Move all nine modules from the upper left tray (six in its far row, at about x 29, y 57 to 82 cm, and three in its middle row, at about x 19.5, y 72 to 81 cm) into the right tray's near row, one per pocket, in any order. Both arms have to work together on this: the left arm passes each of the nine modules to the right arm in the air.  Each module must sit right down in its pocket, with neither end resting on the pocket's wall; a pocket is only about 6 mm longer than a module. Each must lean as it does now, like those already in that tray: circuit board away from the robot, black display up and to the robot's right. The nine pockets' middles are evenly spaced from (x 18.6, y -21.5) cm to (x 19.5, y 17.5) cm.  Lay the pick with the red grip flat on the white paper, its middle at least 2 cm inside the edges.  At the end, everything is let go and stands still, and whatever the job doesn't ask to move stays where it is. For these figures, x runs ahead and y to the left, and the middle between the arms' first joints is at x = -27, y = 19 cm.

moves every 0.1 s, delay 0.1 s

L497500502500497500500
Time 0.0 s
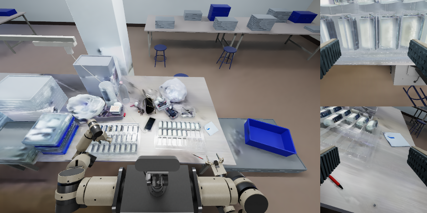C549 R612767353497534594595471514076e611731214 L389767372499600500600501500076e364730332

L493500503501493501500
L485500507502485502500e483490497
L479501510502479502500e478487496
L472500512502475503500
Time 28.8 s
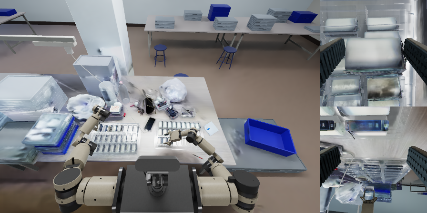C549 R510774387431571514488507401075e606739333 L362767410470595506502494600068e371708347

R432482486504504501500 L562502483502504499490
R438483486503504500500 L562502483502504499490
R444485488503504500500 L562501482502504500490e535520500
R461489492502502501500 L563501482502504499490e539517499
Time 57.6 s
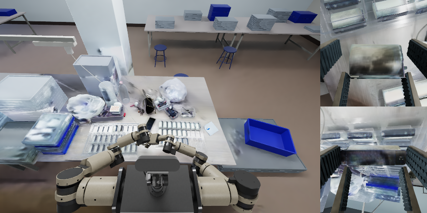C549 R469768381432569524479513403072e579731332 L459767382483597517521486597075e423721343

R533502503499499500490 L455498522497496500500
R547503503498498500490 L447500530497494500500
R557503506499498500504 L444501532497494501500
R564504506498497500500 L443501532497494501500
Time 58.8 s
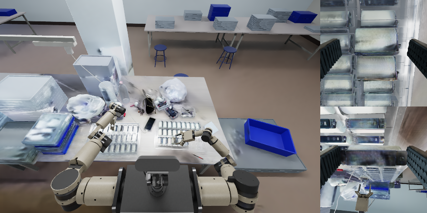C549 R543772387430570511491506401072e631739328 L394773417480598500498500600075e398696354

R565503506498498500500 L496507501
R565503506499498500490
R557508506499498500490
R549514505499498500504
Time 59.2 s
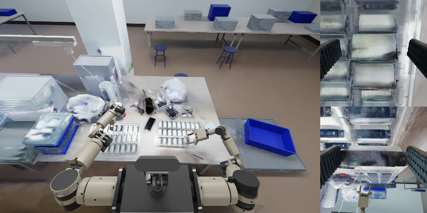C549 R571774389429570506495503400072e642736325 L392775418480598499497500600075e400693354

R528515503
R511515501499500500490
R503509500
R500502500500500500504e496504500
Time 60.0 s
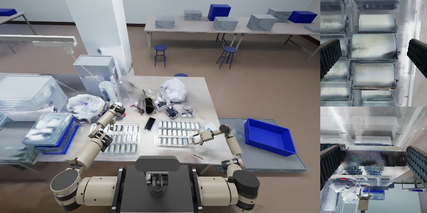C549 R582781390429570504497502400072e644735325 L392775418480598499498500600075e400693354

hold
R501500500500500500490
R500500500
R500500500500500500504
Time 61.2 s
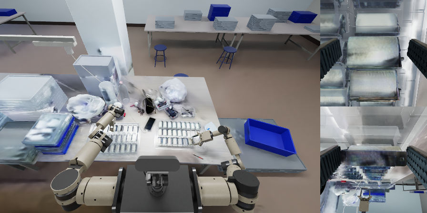C549 R582786391430571505496502400072e643737324 L391780418482598500498500600075e399695354

R497511500 L500502499499500500484
R499506499500499500514 L500500500500500500488
R500502499500499500505 L500500500500500500492
L500500500500500500492
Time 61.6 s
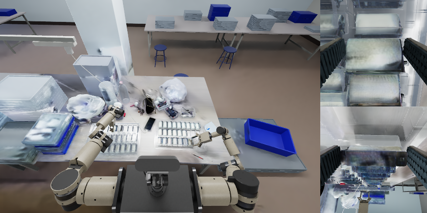C549 R581790390431572504496502400073e642738324 L390782417482598500498500600068e400695354

L500501500500500500492
hold
hold
R502493500 L500494500
R504486500 L501487500
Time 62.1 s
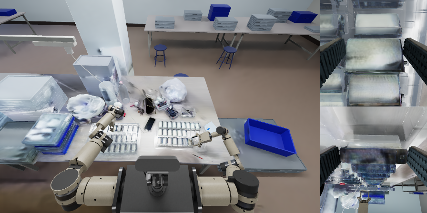C549 R581789390431572504497502400075e642738324 L390781417482598500498500600068e400694354

R501479500 L505474499
R496474499 L508465498e479511499
R477482498501502501500 L521475492503502500490e472536496
R460490497502503501500 L531490484503503500490e486538494
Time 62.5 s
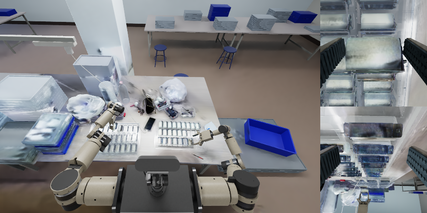C549 R579780390431572505496503400075e642736325 L394770416482598500498499600068e397696354

R447492494501502500500 L543498477502504500490
R439491493501502500500 L553501473503505500490
R437491493502502501500e467514503 L556502472503506500490
R436491493502502501500e462513504 L557502472503506500490
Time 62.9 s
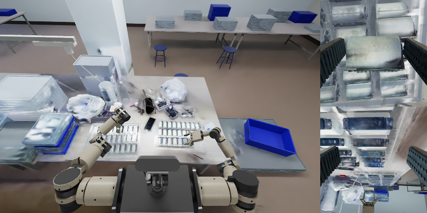C549 R555776388431571510491505401075e634741325 L414768406481598506505495600068e397711351

R435490493502502501500 L557502472503506500490
R435490493502502500500 L558502471503506500490
R436490493501503500500 L557501471503505499490
R436490493502503501500 L558501471503506499490
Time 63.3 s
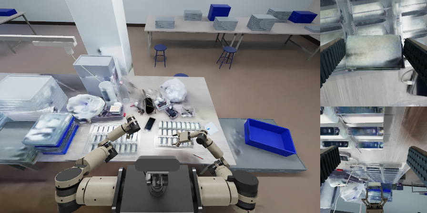C549 R531773385431571514488508401075e620744327 L436768395481598512513491599068e408718348

R437490493502502501500 L551501475502505500490
R436490492501502501500e448497501 L544500478502504500490
R436490493502502500500e447494499 L530500484502503500490
R436490492501502500500 L518501490
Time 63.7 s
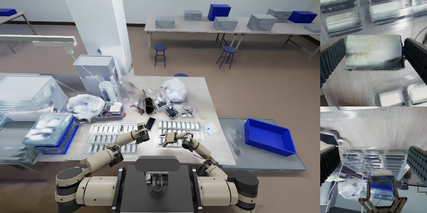C549 R499768383431570521482511402075e597743329 L460768384483597517520486597068e424720343

R443491494501502501500 L508501496e510503494
R449492494502502501500 L502500499e506504495
R467495496
R480497497e493487508
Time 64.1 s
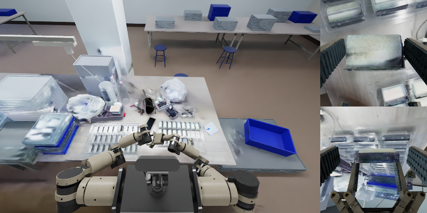C549 R476765380431569524479513403075e580737328 L463768382483597518521486597068e427721341

R491498499e501491508
hold
hold
hold
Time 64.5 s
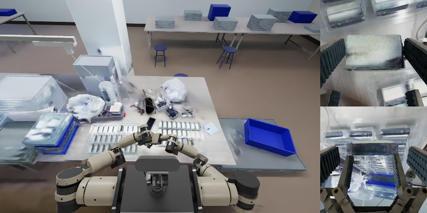C549 R473764380431568524479513403075e578734330 L463768382483597518521486597068e427721341

R495506502
R490512505501499500500
R490511504
R492509503e499492506
R495505501500500500489e503492508
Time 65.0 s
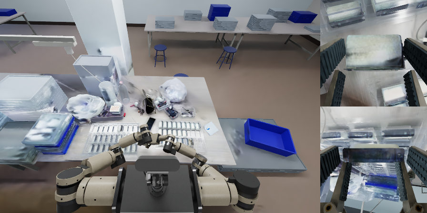C549 R469768381431568524480514403075e576733330 L463768382483597518521486597068e427721341

R500502501500500499489
R500500501500500500492
R500500500500500500493
R500500500500500500493
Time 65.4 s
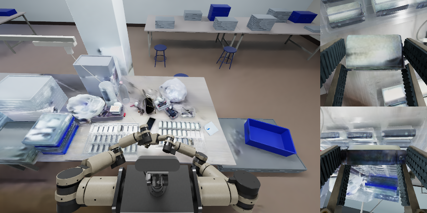C549 R468769382431568524480514403072e577731331 L463768382483597518521486597068e427721341

R500500500500500500493
L500500500500501500514
L500499500500501500509
L493497500500500500507
L485495499
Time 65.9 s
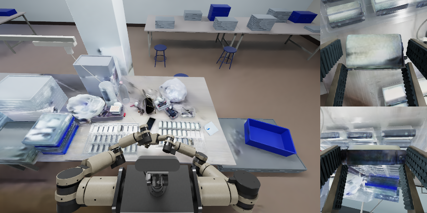C549 R468769381431568524480514403072e577731332 L463768382483597518522486597074e426721341

R508501500e512498507 L473495508499499499500
R515501501e518500509 L464497517498497499500
R532502503499499500490 L455499527497495499500
R546502503498498500490 L448501536496494498500
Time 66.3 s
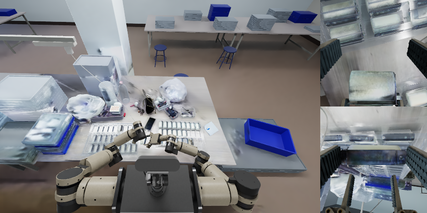C549 R471769382431568524480514403072e581731334 L452766385483597516519488597075e420722343

R557504505499498500504 L444501539496493497500
R563503504499498500500 L443500539496492497500
R567504505498498499490e544516491 L442500539496492498500
R565503505498498500490e539514488 L443500538496493498500
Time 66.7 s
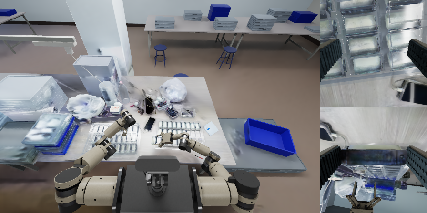C549 R499770383431569519484512402072e604737334 L425768404487599507507494600075e404713350

R563502504498498501504 L450507533496494498500
R565504506498498500500 L456513528497494499500
R566504506498499500490 L473514516498496499500
R566503505498499500490 L490512504
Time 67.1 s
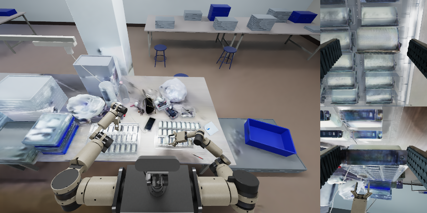C549 R527771385430570514488508401072e622740330 L405773417490599500498499600075e400697354

R566503505498498499490e532499488 L497507501
R566503506499498499504e527498489
R564502505499498501500
R565503504498499500490
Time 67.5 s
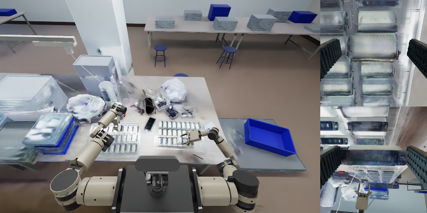C549 R556773387429570510492506400072e637739325 L404775418490600500497500600075e403692354

R565503505498499500490
R564502505499498500504
R556508505499498500500
R548514504498499500490
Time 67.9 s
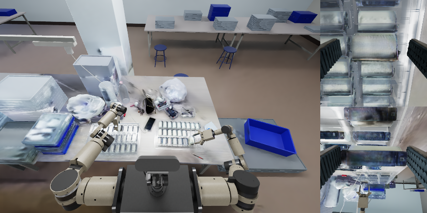C549 R584775389429570505496503400072e647734323 L404775418490600500498500600075e403692354

R527515502
R509514501500500500504e495505500
R503508500e494505500
R500501500500500500490
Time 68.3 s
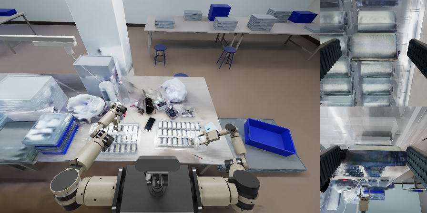C549 R594781390429571504496502400072e648733324 L404775418490600500498500600075e403692354

hold
R500500500500500500504
hold
R500507500500500499490 L499508500
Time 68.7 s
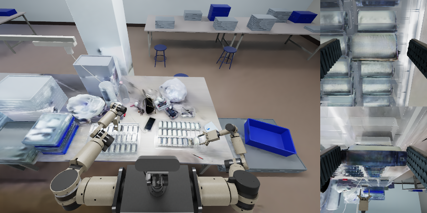C549 R594781390429571504496502400072e648733324 L404775418490600500498500600075e403692354

R499513501501500498490 L497516500
R498515500501500499504 L497517499
R497516499 L498515499
R497513500500500500490 L499508500499500500484
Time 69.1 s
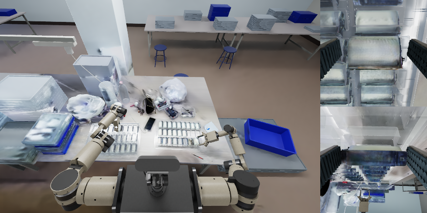C549 R594786390431572505496503400072e647735323 L403781418490600501498499600075e403694354

R498510500 L500502500499500500484
R499506500500499500514 L500500500499500500488
R499502499500499500505 L500500500499500500492
L500500500499500500492
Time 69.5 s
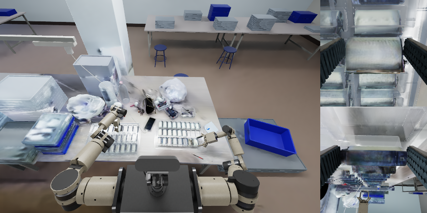C549 R593790390431572504497503400073e646736323 L403782418490600501498499600068e403694354

L500500500499500500492
hold
hold
R502492500 L500493500
R505484500 L501485500
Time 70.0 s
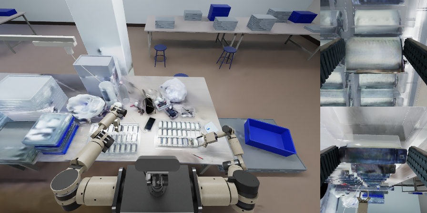C549 R593789390431572504497503400075e646735323 L403781418490600501498499600068e403694354

R499478500 L505474499500500500490
R492474499500501500500 L508464497e480514500
R470482498501502500500 L522475489503502500490e472543496
R450491497502502500500 L534492480504504499490e486546494
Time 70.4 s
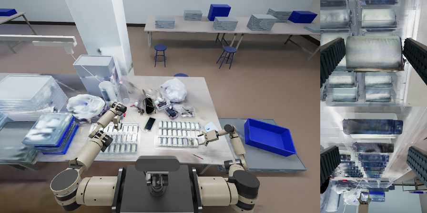C549 R590780390431572505495503400075e647735323 L407769416490600501499499600068e400695354

R438492494502502500500 L545499471503506499490
R433492494501502500500 L553502468503506500490
R432492493501502501500e465517505 L556502467503507500490
R431491493502502501500e461516505 L556502466504507499490
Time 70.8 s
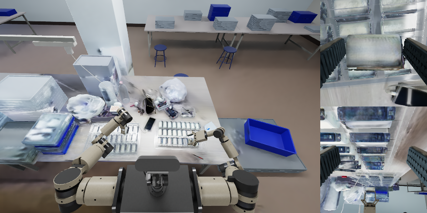C549 R563776388431572510491505401075e638740323 L427768404490599507507494600068e401713350

R430490493502502501500 L556502466504506499490
R431490493502502501500 L556502466503506500490
R430490493502502501500 L551501469503506500490
R430491493502502500500 L546500472503506499490
